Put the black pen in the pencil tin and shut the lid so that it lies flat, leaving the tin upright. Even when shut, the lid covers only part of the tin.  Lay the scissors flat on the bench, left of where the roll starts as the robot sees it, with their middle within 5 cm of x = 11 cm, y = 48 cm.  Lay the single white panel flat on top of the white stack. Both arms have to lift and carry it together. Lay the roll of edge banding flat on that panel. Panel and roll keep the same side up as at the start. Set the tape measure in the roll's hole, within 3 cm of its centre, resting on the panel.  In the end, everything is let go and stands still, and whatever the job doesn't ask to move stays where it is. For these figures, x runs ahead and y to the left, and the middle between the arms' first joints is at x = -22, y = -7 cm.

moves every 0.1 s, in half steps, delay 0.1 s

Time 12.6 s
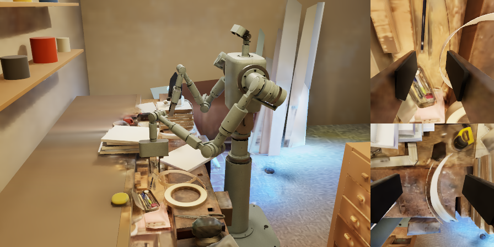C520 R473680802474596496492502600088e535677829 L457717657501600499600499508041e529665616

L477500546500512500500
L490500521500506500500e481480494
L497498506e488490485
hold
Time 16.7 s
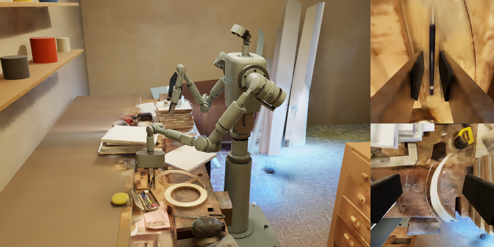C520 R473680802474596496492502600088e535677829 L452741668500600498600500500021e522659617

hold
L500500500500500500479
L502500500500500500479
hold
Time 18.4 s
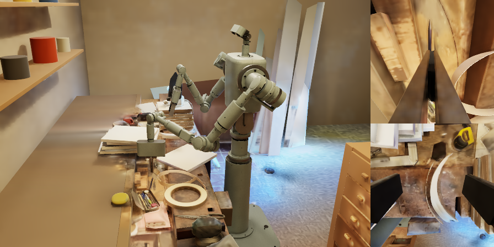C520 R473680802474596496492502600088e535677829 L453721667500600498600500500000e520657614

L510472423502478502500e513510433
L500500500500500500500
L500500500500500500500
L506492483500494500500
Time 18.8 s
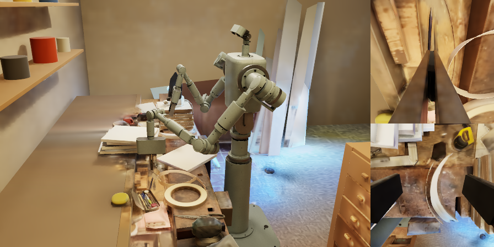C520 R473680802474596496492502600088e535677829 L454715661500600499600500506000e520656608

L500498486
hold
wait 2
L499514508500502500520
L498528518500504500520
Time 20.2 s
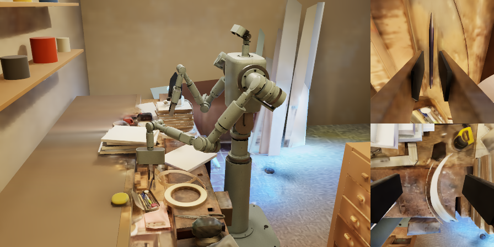C520 R473680802474596496492502600088e535677829 L452735668500600499600500500020e520657615

hold
hold
L500506500
L500514500
L500516500
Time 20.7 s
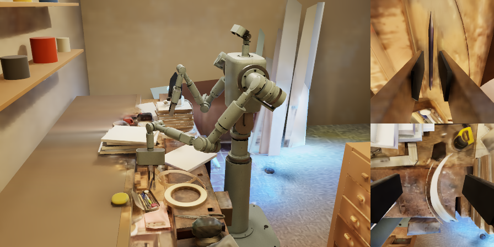C520 R473680802474596496492502600088e535677829 L452736668500600499600500500020e521658615

L500516500
L500514500
L502512500
L500510500
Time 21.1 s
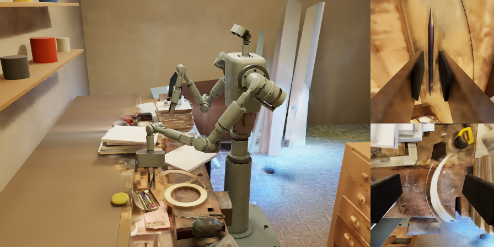C520 R473680802474596496492502600088e535677829 L452740668500600499600500500020e521658616

L500508500
L500506500
hold
L500502498
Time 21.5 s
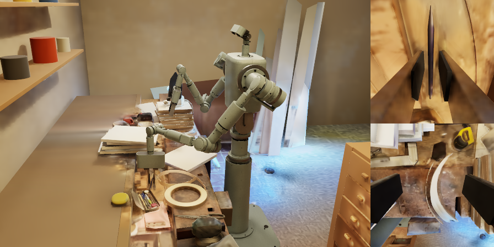C520 R473680802474596496492502600088e535677829 L452741668501600499600499500020e521658616

L500504500
L500504500
L500504500
hold
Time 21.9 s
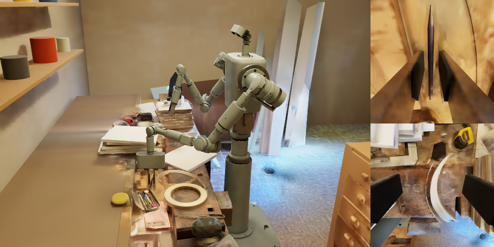C520 R473680802474596496492502600088e535677829 L452741668500600498600500499020e521658616

L500500500
L500500500
L498496500
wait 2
L500500500500500502480
L500500498500500502480
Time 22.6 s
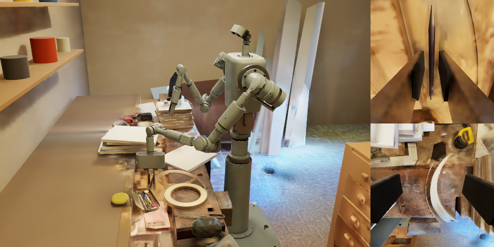C520 R473680802474596496492502600088e535677829 L452741668500600499600500499014e521658616

L500500500500500500493
L500500500500500500493
L500500500500500500493
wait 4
L500484500
L500470500
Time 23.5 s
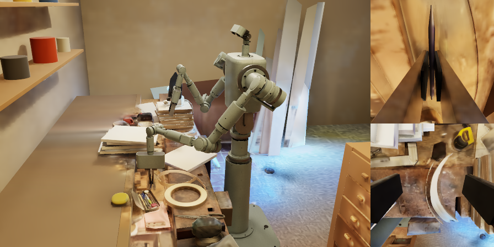C520 R473680802474596496492502600088e535677829 L452741667500600498600500499008e521658616

L500436502
L498406500
L497400494
L502408484
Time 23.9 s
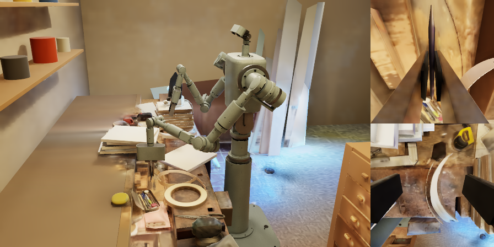C520 R473680802474596496492502600088e535677829 L452726667501600498600499499008e520657613

L507442454500490502493
L510474425500480502493
L519498397500474500493
L520506386500472500493
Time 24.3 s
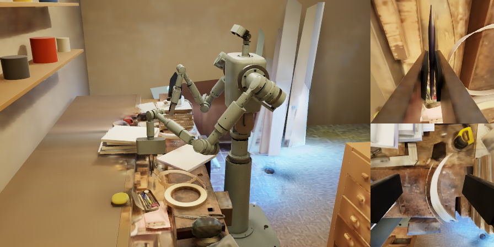C520 R473680802474596496492502600088e535677829 L454715656500600498600500509008e521657605

L525512380500472500493
L525510380500474500493
L522510388500476500493
L522510394500476500493
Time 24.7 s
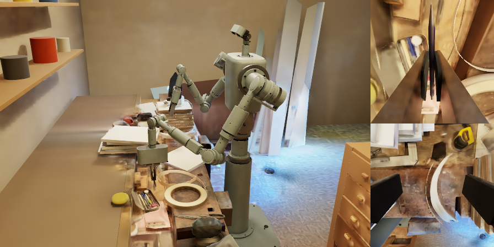C520 R473680802474596496492502600088e535677829 L459717631500600498596501529008e530662589

L516508425500482500493
L509504457500490500493
L504502480
L503502494
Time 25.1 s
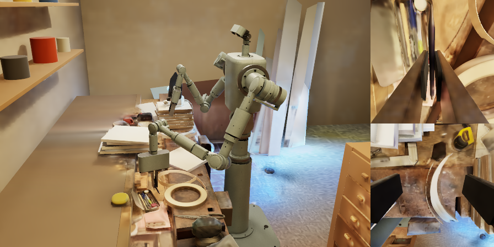C520 R473680802474596496492502600088e535677829 L462718618500600498592501539008e536664581

hold
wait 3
L495514506
L491528511
L491552513
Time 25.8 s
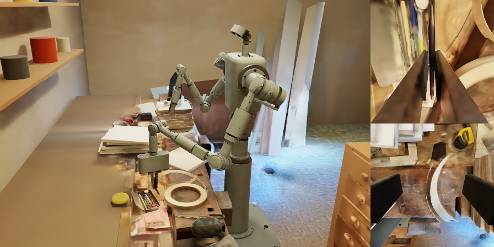C520 R473680802474596496492502600088e535677829 L461720618499600499592501540008e537664581

L491572513
L497560508
L502542502
L502528500
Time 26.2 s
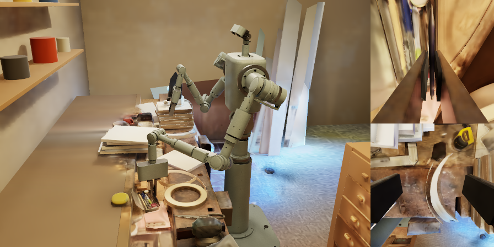C520 R473680802474596496492502600088e535677829 L459732620500600499592501540008e537666584

L502522500
L502510500
hold
hold
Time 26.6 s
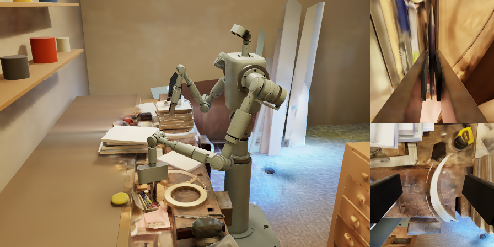C520 R473680802474596496492502600088e535677829 L459735620500600499592501540008e538667584

hold
L500500500500498500535
L500500500500498500535
L500500500500500500521
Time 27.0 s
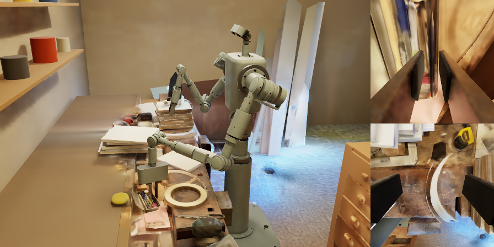C520 R473680802474596496492502600088e535677829 L459735620500600499592501540030e538667584

L500500500
hold
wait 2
L500486500
L500472500
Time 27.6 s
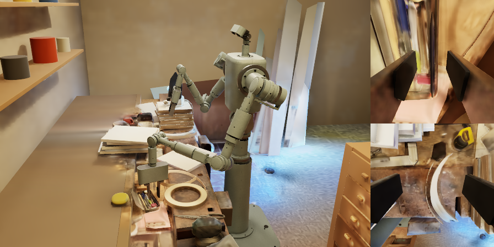C520 R473680802474596496492502600088e535677829 L460735620500600498592501540042e538667584

L496438498
L494412495
L479422472503502494500
L467442448505502488500
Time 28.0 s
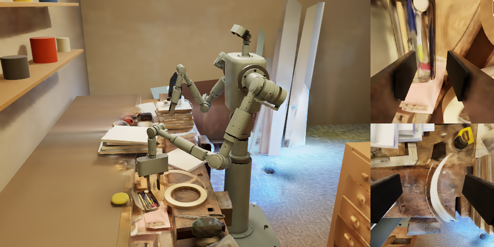C520 R473680802474596496492502600088e535677829 L459722619502600499592499539042e534663583

L452466418508502483500
L442486403508504479500
L442492401508502479500
L447492410508502481500
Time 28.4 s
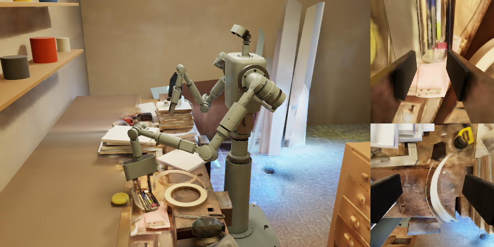C520 R473680802474596496492502600088e535677829 L450717601516599504592484536042e523650580

L464492438505502488500
L476490461503500492500
L488494485
hold
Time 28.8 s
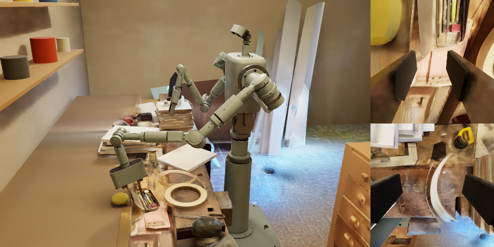C520 R473680802474596496492502600088e535677829 L444716589525597508590474534042e512635581

hold
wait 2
L500518504
L501538506
L507542507
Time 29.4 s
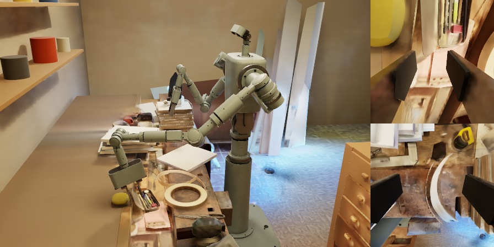C520 R473680802474596496492502600088e535677829 L443718590524597508590474535042e511634582

L512542505
L510532503
L508524501
L510510503
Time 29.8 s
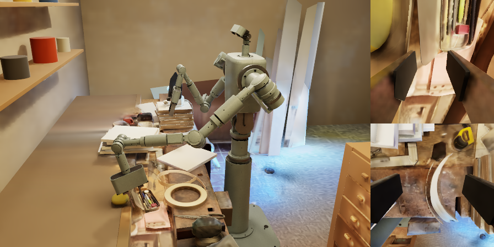C520 R473680802474596496492502600088e535677829 L444725590524597508590474535042e512637583

L517500508
L525490511
L531484511
L535488514
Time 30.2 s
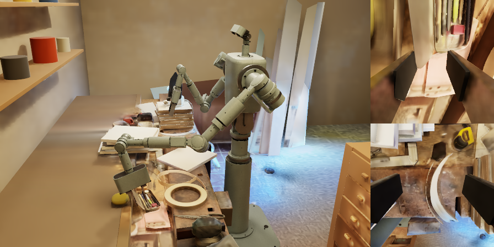C520 R473680802474596496492502600088e535677829 L448724592524597508590474534042e516642581

L536492516
L538498518
L538502518
L538510518
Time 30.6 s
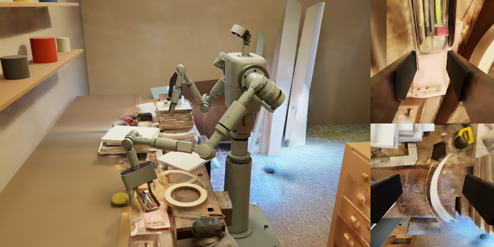C520 R473680802474596496492502600088e535677829 L456722596524597508590475534042e523649578

L540514516
L520488518
L500460518
L490440521
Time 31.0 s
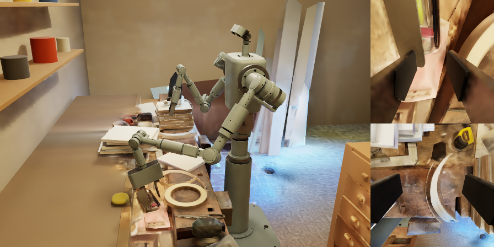C520 R473680802474596496492502600088e535677829 L462722600525596508590474534042e527653576

L489436525
L492462515
L496490504
hold
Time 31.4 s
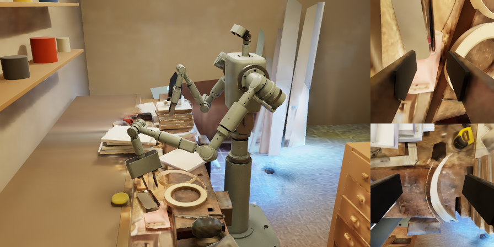C520 R473680802474596496492502600088e535677829 L460712604524597508591475534042e524651578

hold
hold
R511508491496504498460 L504500517502498500460
R520516480494508495460 L507500531504496500460
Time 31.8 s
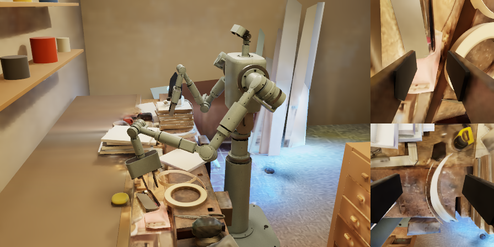C520 R473681801474597496493502600079e536677828 L460712604524597508590474535033e525651578

R545532457487518491460 L513500566508488501475
R565544439481528486460 L518500596512482499500
R578554428478530484460 L522500615514482500500
R579556424476532483478 L522498617514480502500
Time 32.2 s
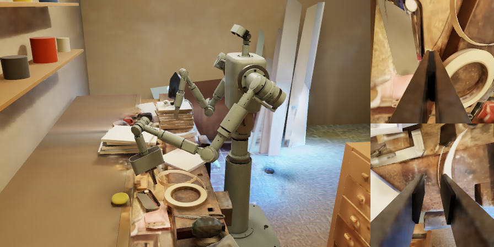C520 R484688792481598489510513599012e546682819 L463712620523596517586472542000e527657584

R583560420476534483500 L525500623516480500500
R585560421476532483500e623518445 L525500623516480500500
R587558423474532481500e630508452 L523500623514480502500
R587558425476532481500 L525500623514480500500
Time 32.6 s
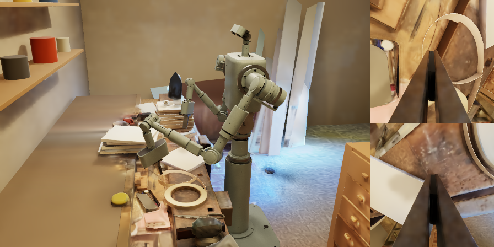C520 R500700775488596475536528589000e569687806 L467711645518594530579468552000e532665596

R587554423478532482500 L525506619514480500500
R589554421478532482500 L525514621514480500500
R587548425481524486500 L524522613512486499500
R582540430485518488500e616462510 L521528601510490501500
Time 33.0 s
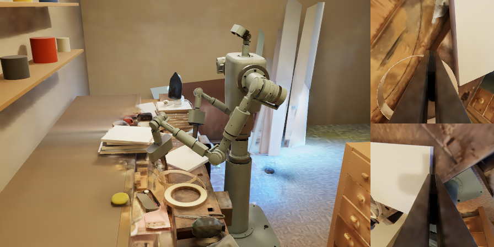C520 R517711759491592461560536572000e597684797 L472713671512590542570462560000e539672609

R561530452491510493500 L516524572506492501500
R542518468495506493500 L513516546e508504501
R518508486 L506508521e497498488
R505500494 L502504500
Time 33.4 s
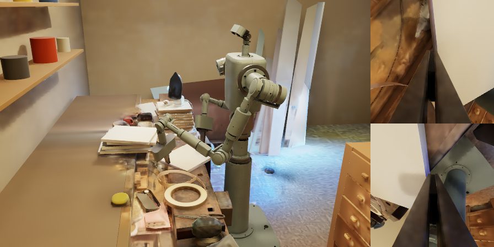C520 R528717750492590457567537565000e614678797 L475717685510588546568460562000e543675615

hold
hold
hold
R498506498 L502506502
R496512498 L502512504
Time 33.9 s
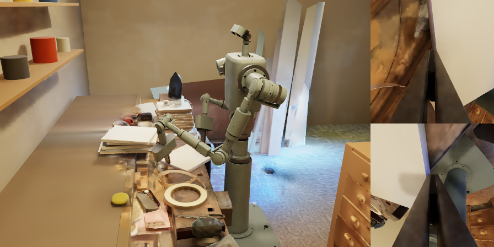C520 R528717749492590457567537564000e614678797 L475718685510588546568460562000e542675614

R496516498 L504516504
R498518496 L504516502e498500480
R498518496 L504518502e497498475
R498518498 L502520498
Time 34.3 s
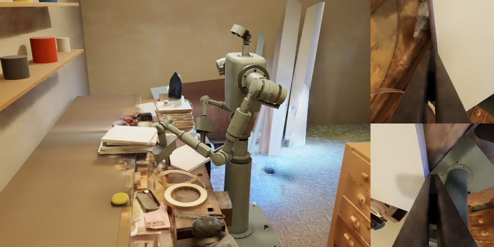C520 R527720749492590457567537564000e615678797 L475721686510588546568460562000e543675613

R498518498 L502518500
R500516498 L502516502
R500508500e503500512 L502508502
Re501500512 Le497498490
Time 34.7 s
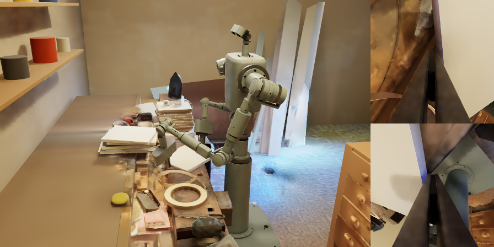C520 R527723748492590456567537564000e616678797 L475724686510588546568460562000e543675611

Le497498488
hold
hold
hold
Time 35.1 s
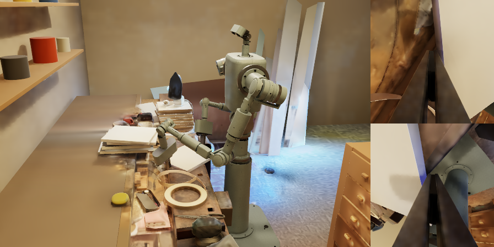C520 R528724748493590456567537564000e615678798 L476725686510588546568460562000e543675610

R496500496 L504498504
R493500491 L507498509
R491496489 L509498509
R491494487 L511496511
R489492487 L511492511
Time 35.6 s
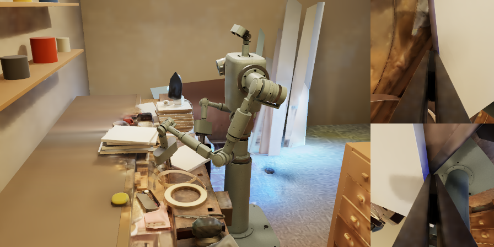C520 R526724747493590457567536565000e614679797 L476724687509589545568461562000e543675610

R489490489 L509490511e495498487
R493492491 L507494509e494496485
R496496496 L506498503
R498498498 L506498505
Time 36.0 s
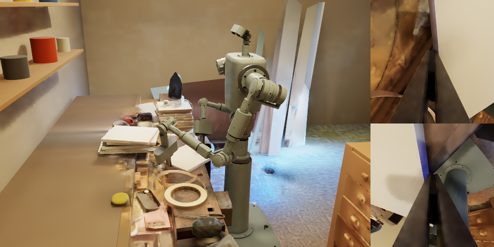C520 R526724746495591458567534566000e612679796 L476723687508590544567463564000e542675609

R496498498 L503498506
R496496498 L504498504
R496496496 L506498505
R498498496 L505498507
R498498498 L504498504
R496498498 L504498504
R496488496 L506488505
R496478496 L506478505
R485458494500496502500 L500460496502496498500
R475442493500492502500 L499444488502490498500
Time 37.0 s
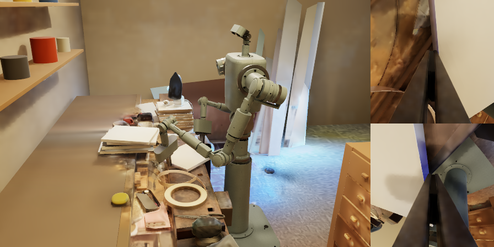C520 R526720746496591458567534566000e608681795 L477720686508590544567463564000e542675609

R441428488498480502500 L498428464502478500500
R415420483498468502500 L498420443502466500500
R399416481497464506500 L500422440502462500500
R402420479498464504500 L502426446502464500500
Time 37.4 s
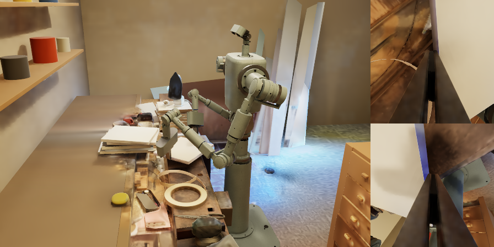C520 R515706744504591458554533577000e580686790 L476705677499589545553462576000e544676606

R402416479500468504500 L495420457502468500500
R406414480500472504500 L487418468502472500500
R402424495498476502500 L469426491504478502500
R392432510498480502500 L453434509504480502500
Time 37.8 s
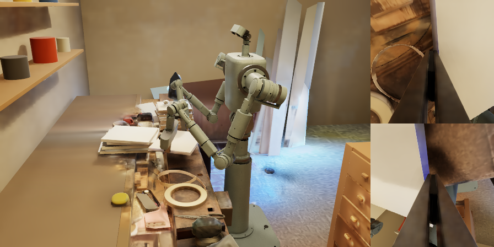C520 R495689741513590459535534587000e544682786 L474690667489590543534463587000e543675605

R392462529500488502500 L436460531502486500500
R391478541500492502500 L420480550502494500500
R396492549 L415492557502496498500e438454515
R400500550498496502500 L417496557502496498500e441452510
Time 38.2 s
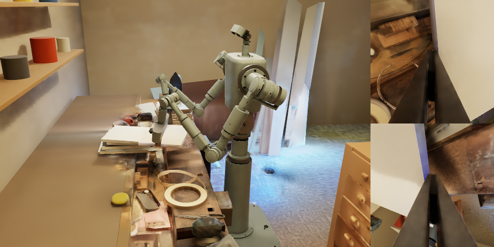C520 R473682749517590460526535590000e521672791 L459684672484590542526463589000e533668611

R398500551498496502500 L415498557502494500500
R402502550500496500500 L418498555
R400500552500496500500 L417498559502496500500
R404502550500496500500 L419498558502494500500e442434516
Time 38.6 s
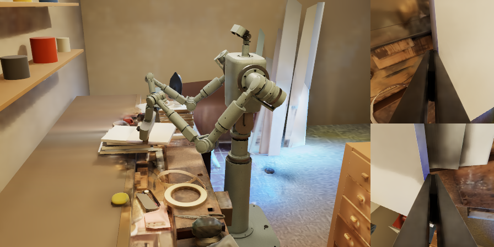C520 R451683760518590460523536591000e508663800 L441685683483589541523463590000e521658616

R402500550500494502500 L417498557e440424512
R400498550 L414498553500496498500
R402496548500496500500 L418496555500494498500
R406498546 L422494556
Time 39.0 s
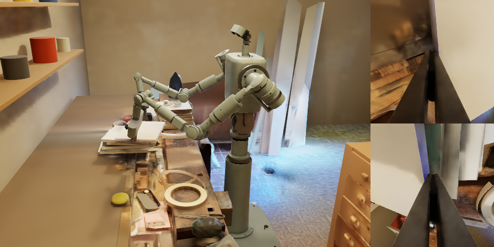C520 R430685771519590461520535591000e495650807 L422686694481589541520463591000e510643621

R425498538500498500500 L439496546502496500500e459414526
R443500528498496500500 L454496537e468424517
R462506516 L468508521
R477510508 L480510516
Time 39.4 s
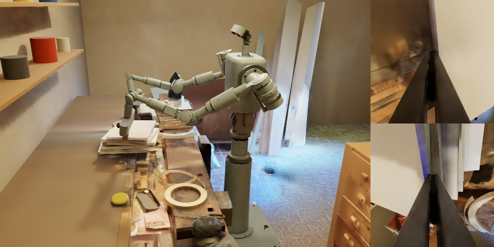C520 R416686778520590462517535592000e486635810 L410687701480589541518463591000e503627628

R492516501 L493514511
R498516500 L499514508
R498508496 L501508506e495496487
R500500496 L499500506e494494485
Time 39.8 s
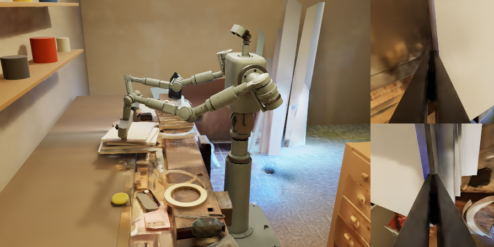C520 R415690780521590462517535592000e485633810 L408690702480589541518462591000e502624631

L498496502
R498498496 L500496504
L501496506
L501496506
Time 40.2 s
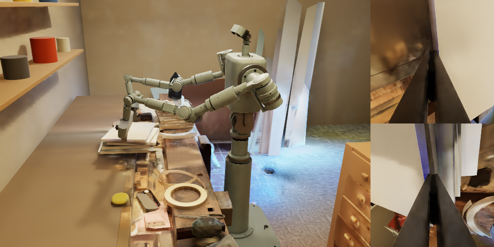C520 R415690780520590462517535592000e485633810 L408691702480589541518463591000e501623630

L499496506
L500496504
L501496506
L501496506
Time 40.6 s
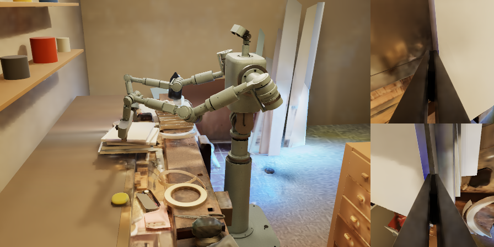C520 R415690780520590462517535592000e485633810 L408690702480589540518463591000e501623630

L500498504
L499496506
L501496506
L501496506
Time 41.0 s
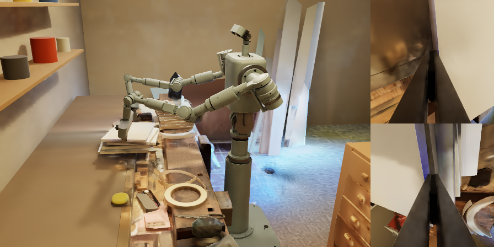C520 R415690780520590462517535592000e485633810 L408691702480589540518463591000e501623630

L499496506
L500496504
L501496506
L501496506
